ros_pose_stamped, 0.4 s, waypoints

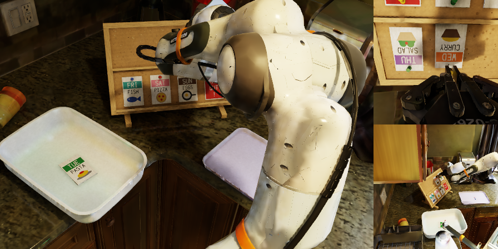R 789 107 233, 80 18 -58, -21 98 1, 8. Camera -255 192 837, 73 -8 -68, -4 -100 8
pose: {position: {x: 0.7886, y: 0.1069, z: 0.2326}, orientation: {x: -0.093, y: 0.883, z: 0.053, w: 0.457}}
gripper: {position: 0.0081}

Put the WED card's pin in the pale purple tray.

pose: {position: {x: 0.6953, y: 0.0554, z: 0.2263}, orientation: {x: -0.058, y: 0.917, z: 0.031, w: 0.394}}
gripper: {position: 0.0003}
